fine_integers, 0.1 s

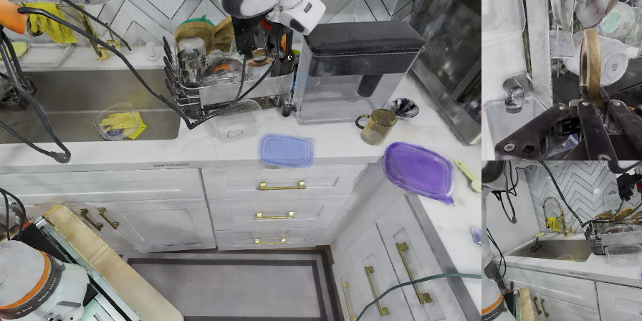R 732 -128 211, 39 31 -87, 59 64 49, 11. Camera 163 -448 569, 49 36 -79, 59 -81 0
73182,-12781,21112,10525,26049,6488,1057

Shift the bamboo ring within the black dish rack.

72885,-12737,22118,9479,26010,7592,0
